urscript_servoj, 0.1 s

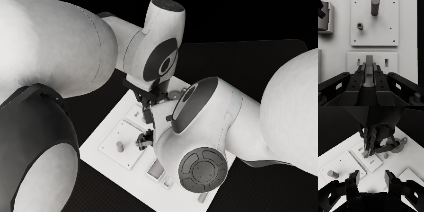R joints 20 11 3 -137 -131 174 91, 460 -7 120, 57 16 -81, 27 -96 0, 48. L joints -13 38 -11 -100 11 122 139, 552 25 55, -22 14 -97, 57 82 -1, 11. Camera 156 5 771, 50 -1 -87, -2 -100 0
servoj([0.3456, 0.1933, 0.0530, -2.3923, -2.2778, 3.0356, 1.5840]) # right
rq_move(112) # right
servoj([-0.2314, 0.6589, -0.1882, -1.7499, 0.1919, 2.1309, 2.4344]) # left
rq_move(221) # left

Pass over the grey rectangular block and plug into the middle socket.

servoj([-0.2358, 0.6865, -0.1831, -1.7367, 0.1987, 2.1673, 2.4257]) # left
rq_move(254) # left
